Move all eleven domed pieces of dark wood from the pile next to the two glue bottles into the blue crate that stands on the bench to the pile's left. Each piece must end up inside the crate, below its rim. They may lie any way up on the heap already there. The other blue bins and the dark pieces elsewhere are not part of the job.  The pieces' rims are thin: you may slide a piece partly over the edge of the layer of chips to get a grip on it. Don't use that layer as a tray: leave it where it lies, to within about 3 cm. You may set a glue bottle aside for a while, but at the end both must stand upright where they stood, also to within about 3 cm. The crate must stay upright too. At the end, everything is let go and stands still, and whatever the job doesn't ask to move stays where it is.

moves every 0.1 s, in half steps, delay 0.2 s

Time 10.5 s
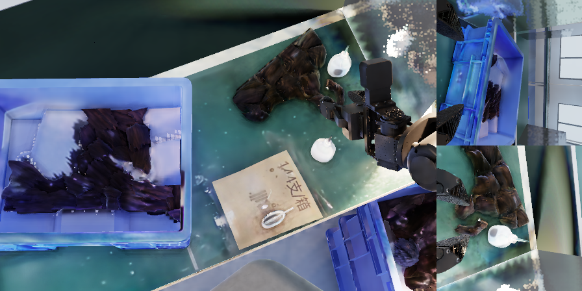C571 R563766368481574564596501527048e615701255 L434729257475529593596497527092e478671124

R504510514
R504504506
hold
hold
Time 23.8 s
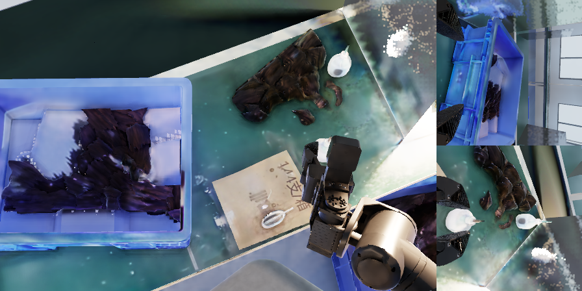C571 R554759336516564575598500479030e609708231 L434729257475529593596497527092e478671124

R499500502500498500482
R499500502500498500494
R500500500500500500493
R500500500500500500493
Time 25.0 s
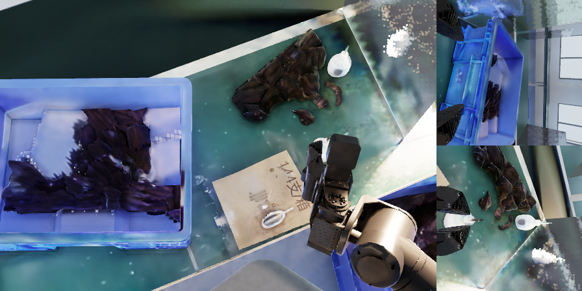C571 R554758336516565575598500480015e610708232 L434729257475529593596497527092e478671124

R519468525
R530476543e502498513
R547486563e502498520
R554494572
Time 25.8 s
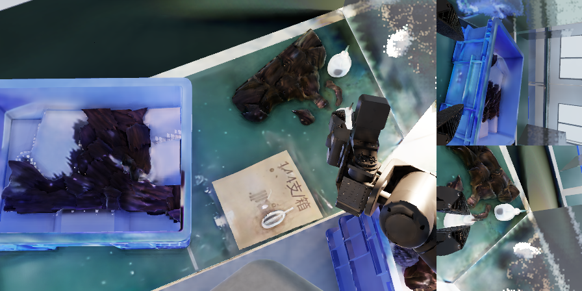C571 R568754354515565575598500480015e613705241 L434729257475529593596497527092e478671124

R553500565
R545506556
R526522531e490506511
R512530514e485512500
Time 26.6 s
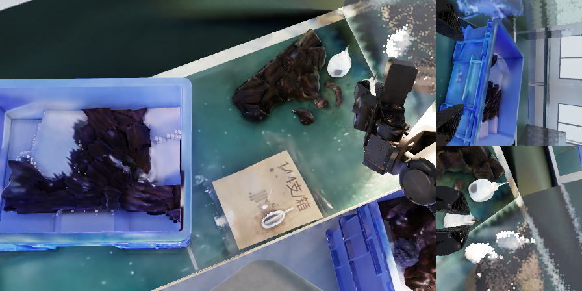C571 R580759369516564575598500479016e613705248 L434729257475529593596497527092e478671124

R498502499500500500515
R498502499500500500506
hold
hold
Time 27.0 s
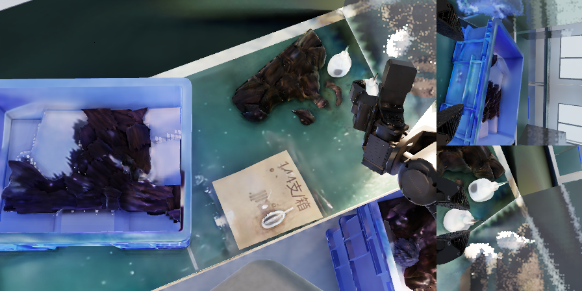C571 R580759370516564575598500479032e613705248 L434729257475529593596497527092e478671124

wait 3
R497496491
R495492482
R493474462
R491456449
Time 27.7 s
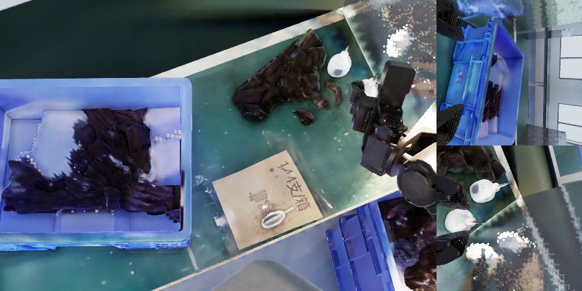C571 R579758367516564575598500479032e614704246 L434729257475529593596497527092e478671124

R489442455
R493434464
R499456483
R501482496
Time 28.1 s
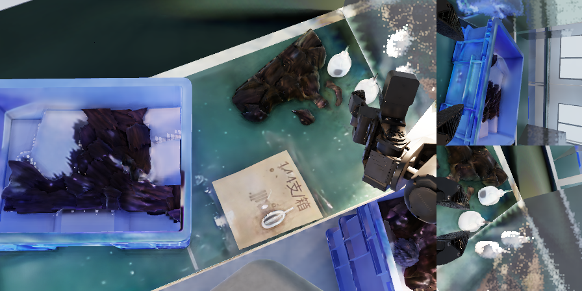C571 R577749359516565574598500479032e616703242 L434729257475529593596497527092e478671124

hold
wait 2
R492506499498494499505
R481512500496490501505
R458530499488476498517
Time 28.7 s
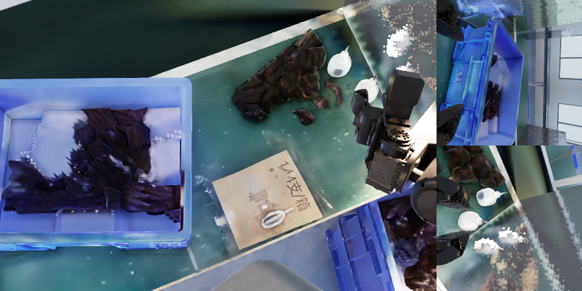C571 R577747358515564575598500481033e617702243 L434729257475529593596497527092e478671124

R437544499484464499515
R416558500478454497530
R401568500473446498524
R411558503477450499530
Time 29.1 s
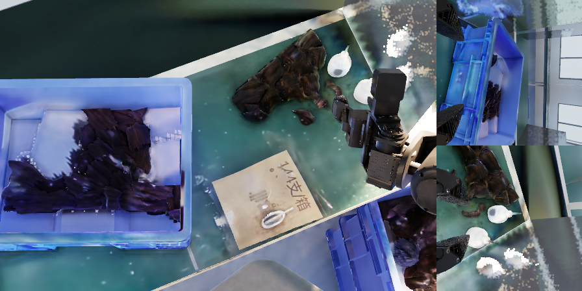C571 R564756357498573568600498505053e618699250 L434729257475529593596497527092e478671124

R427548504482460498520
R450532505489474496516
R469518505492484498509
R486508504496492499500
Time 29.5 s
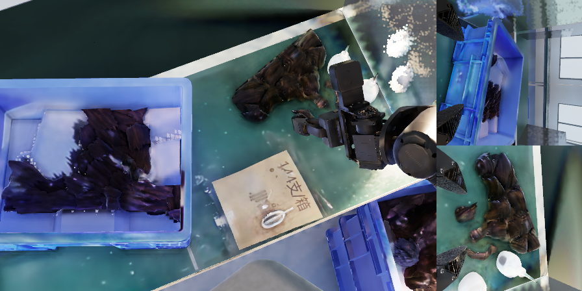C571 R548767357480582553594500535085e616696264 L434729257475529593596497527092e478671124

R497502503
hold
hold
hold
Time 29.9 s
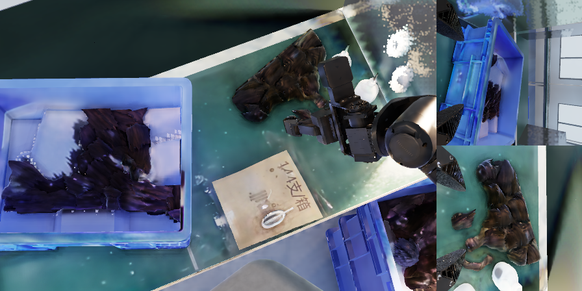C571 R547767358479583552593500537087e614696267 L434729257475529593596497527092e478671124

R497504503500504500460
R496506507500510500460
R490510511499524502460
R484514518499534502460
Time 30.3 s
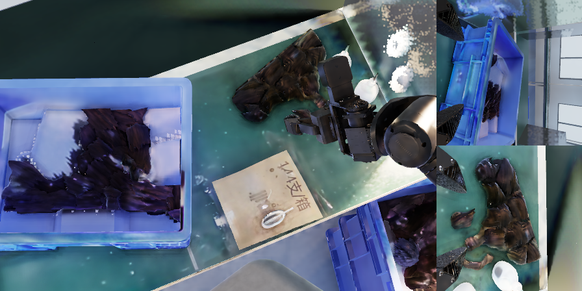C571 R547768358481583553594499534064e612698267 L434729257475529593596497527092e478671124

R481526519499528502461
R481536519501520503472
R493534510500510500485
R496526501498502499494
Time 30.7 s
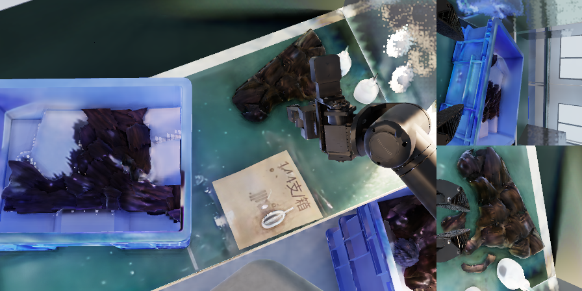C571 R545773363492583556599500515017e605704266 L434729257475529593596497527092e478671124

R501512498
R501506492499496502500
R505504478499492502500
R512504468500490500500
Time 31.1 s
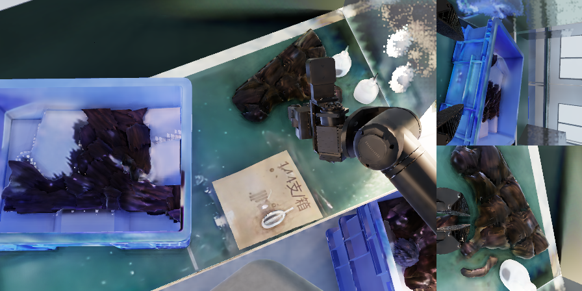C571 R544775362491583556599500516012e604705265 L434729257475529593596497527092e478671124

R515504459498486499500
R519504456498484499500
R519504454499486497500
R519506454501486498500e536484467
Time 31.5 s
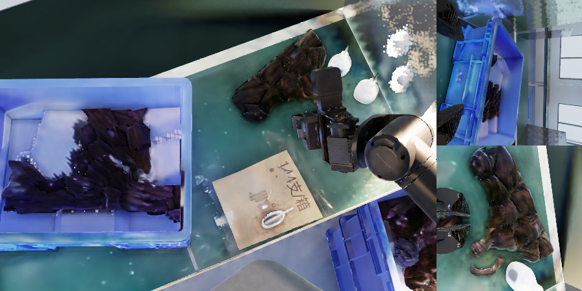C571 R547775355485583554597500525012e611702261 L434729257475529593596497527092e478671124

R519504454500486500500
R522504452498488499500
R521506454498492499500
R520504456
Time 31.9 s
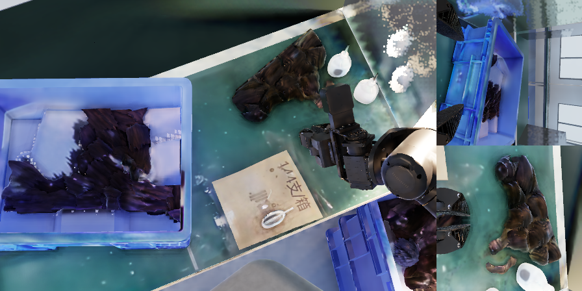C571 R550775346480582553594500534012e618698255 L434729257475529593596497527092e478671124

R522504452
R520504452
R519506454498498499500
R521504454
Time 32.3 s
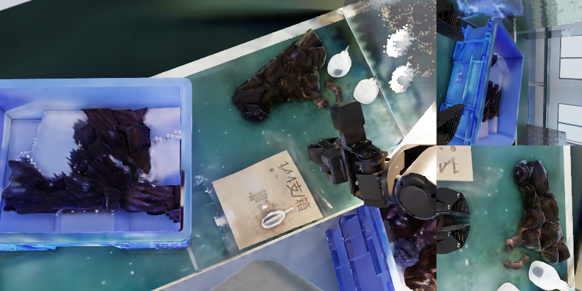C571 R553775339480582553594501535012e623694250 L434729257475529593596497527092e478671124

R522504452
R520506452499498497500
R519504454
R522504452498498499500e514484456
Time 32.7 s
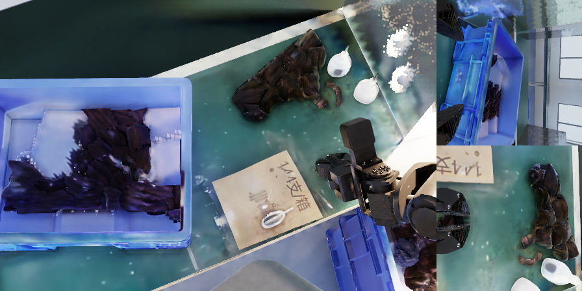C571 R557775331480582553593500536012e627690244 L434729257475529593596497527092e478671124

R520504456e512484458
R517504461
R511504472500498500500
R509504480
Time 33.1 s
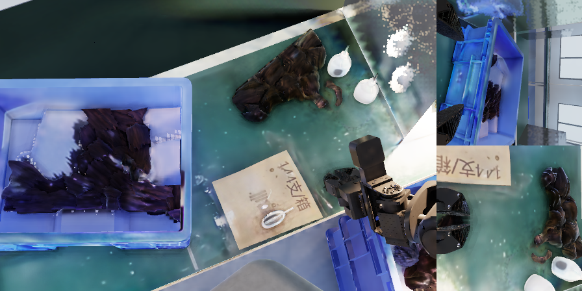C571 R560775323479582553593500537012e630687237 L434729257475529593596497527092e478671124

R505488491
R501472498
R498460506
R501460504
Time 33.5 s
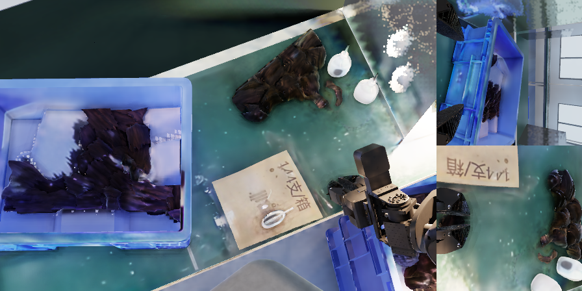C571 R561772321479583552593500538012e632684235 L434729257475529593596497527092e478671124

R512474481500500500540
R525486462500500500540
R526498458498500499540
R521498467498502499540
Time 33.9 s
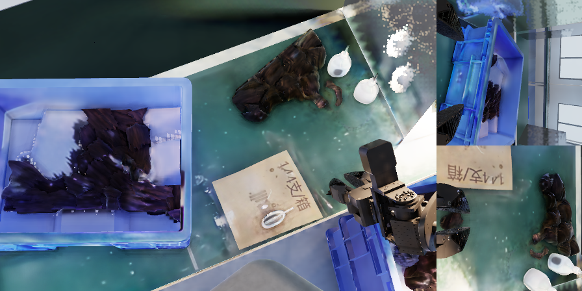C571 R564768317479583552592500538044e633680232 L434729257475529593596497527092e478671124

R509496484500502500538e498496472
R504498495502500501526e497502484
R499498502502500501513
hold
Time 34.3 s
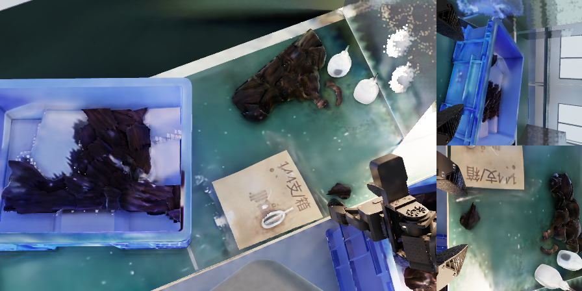C571 R566768313479583552593500538084e634678227 L434729257475529593596497527092e478671124

hold
hold
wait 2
R496500505500500500460
R494502511500500500460
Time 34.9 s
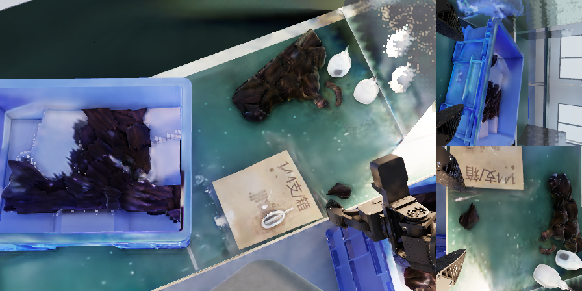C571 R565768314479583552593500537085e634679227 L434729257475529593596497527092e478671124

R488510525500500500460
R481518538500500500460
R480528536500498500461
R484538529500498500472
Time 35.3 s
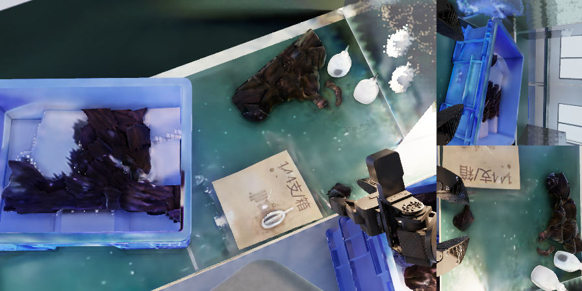C571 R563769318479583552593500537041e633681231 L434729257475529593596497527092e478671124

R491534514500500500485
R496524505500500500495
R499512497
R504504493
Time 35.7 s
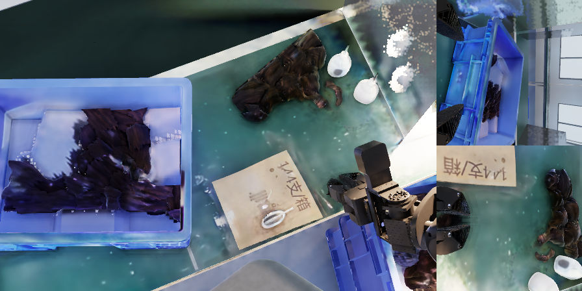C571 R561775322479583552593500538013e631685235 L434729257475529593596497527092e478671124

R507502485
R509504478
R510504476
R512502476
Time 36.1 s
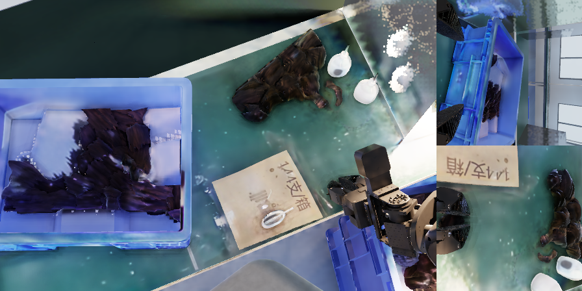C571 R562775319479582552593500538013e631684233 L434729257475529593596497527092e478671124

R512502475
R512504475
R509504480
R507502485
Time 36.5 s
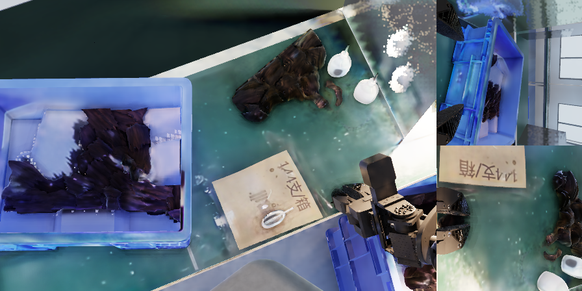C571 R564775315479582552593500538013e632682230 L434729257475529593596497527092e478671124

R504486495
R499470502
R500462506e502494494
R501462504e502494492
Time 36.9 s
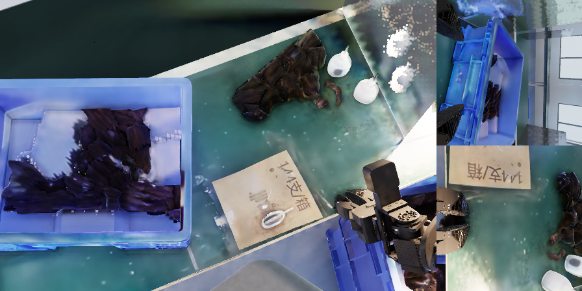C571 R564772314479583552593500538013e633680228 L434729257475529593596497527092e478671124

R506474487500500500540
R510484474501500498540
R509498478500500500540
R502500492500500500540
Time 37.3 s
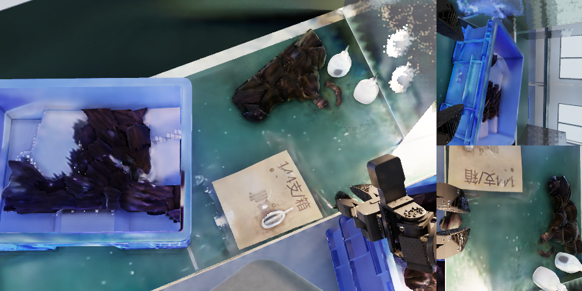C571 R565767311479583552593500538040e634679226 L434729257475529593596497527092e478671124

R502500501500500500537
R502500501500500500526
R502500501500500500513
hold
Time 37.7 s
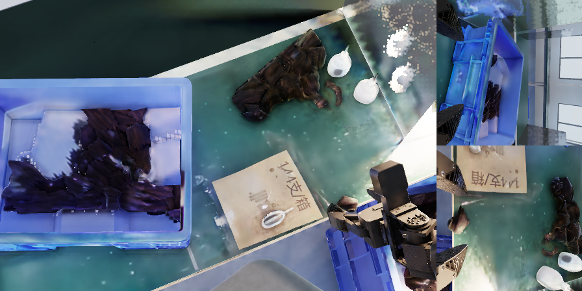C571 R565767311479583552593500538084e634678224 L434729257475529593596497527092e478671124

hold
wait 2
R501500498501504503500
R503500499502506507500
R505500491505512518490
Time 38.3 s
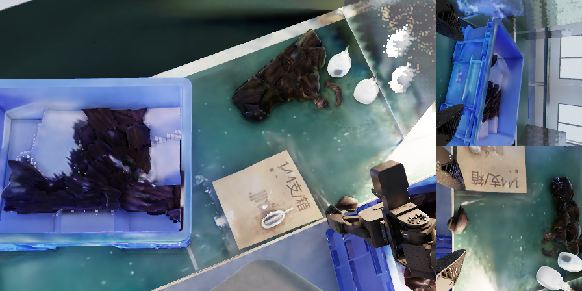C571 R565767311479582552593501537088e633677222 L434729257475529593596497527092e478671124

R509498490508520526490
R516504478508530534480
R514502475511534544485
R519508468513542552475
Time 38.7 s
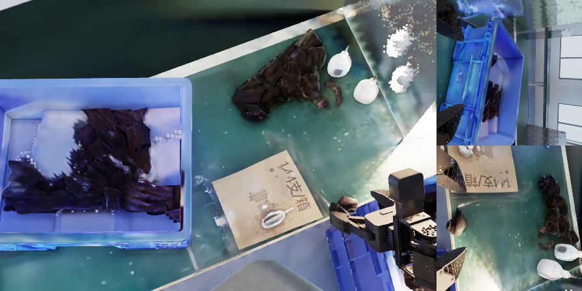C571 R565765310471574561595517525077e628677209 L434729257475529593596497527092e478671124

R521512467513546559481
R519518466511544563475
R516518471512542567483
R511524478508534572488
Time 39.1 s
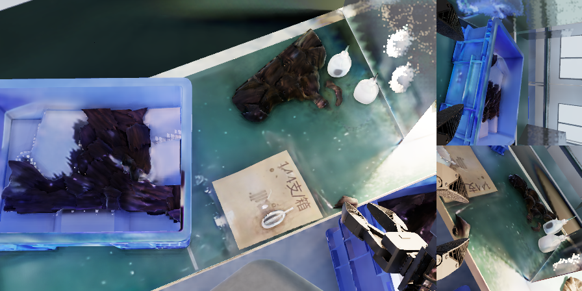C571 R569765305464552578584555502051e615680191 L434729257475529593596497527092e478671124

R508528482507524576495e484538516
R510532489510520575500e500546538
R504540487508518574500
R498534493505516569500
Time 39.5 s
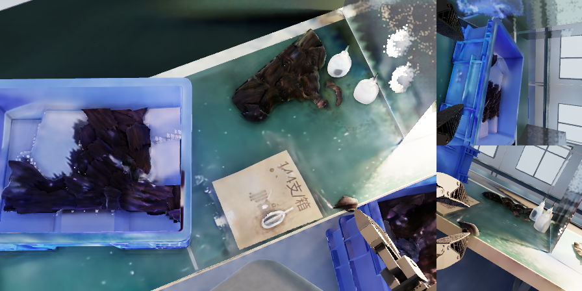C571 R571769302459523588542591495040e606688189 L434729257475529593596497527092e478671124

R499526502506516561500
R492518518504510533500
R485518533501502509500e507524538
R486506531e517510531
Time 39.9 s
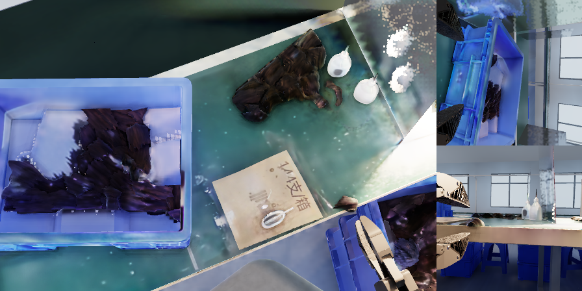C571 R571774302463504593502600496040e604698196 L434729257475529593596497527092e478671124

R486502518
R490502505498500499461
R495502503498500499461
R496500499500500500471
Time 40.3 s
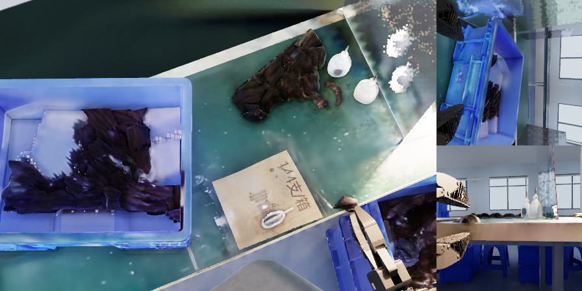C571 R569775306462503593502600497030e605700200 L434729257475529593596497527092e478671124

R499502497500500500490
R499504497500500500492
R499504497498500499492
R499504497498500499492
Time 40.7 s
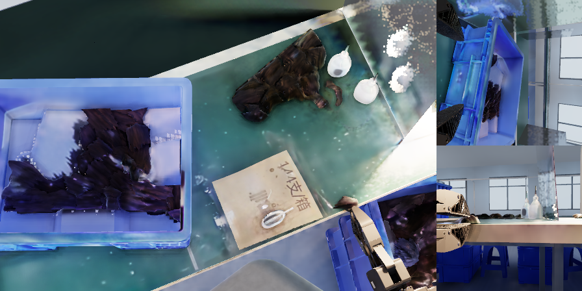C571 R569774307462503593501600498009e605700200 L434729257475529593596497527092e478671124

R499504497
R499504497
R499504497
R499504497
R499504497
R499504497
R499504497
R499504497
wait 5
R500496500
R500488500
R498466499
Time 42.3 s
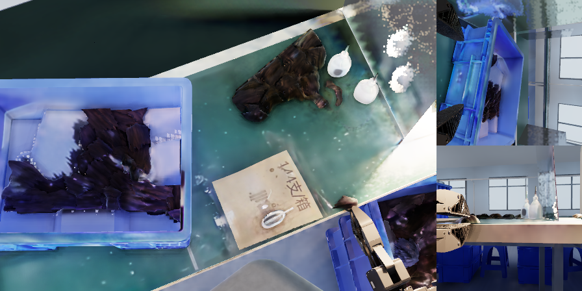C571 R569774307463503593501600497009e605699199 L434729257475529593596497527092e478671124

R499444502
R489428513504500493492e531460483
R479426520504498487492e532458485
R445420528503490472492
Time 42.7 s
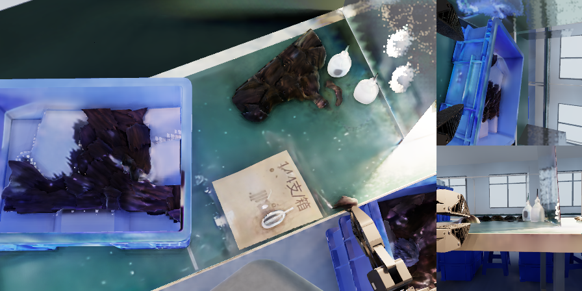C571 R568766307463507593506600495009e608694196 L434729257475529593596497527092e478671124

R428420540501486456492
R417408549503484453492
R415408548503486453492
R413406550505486453492
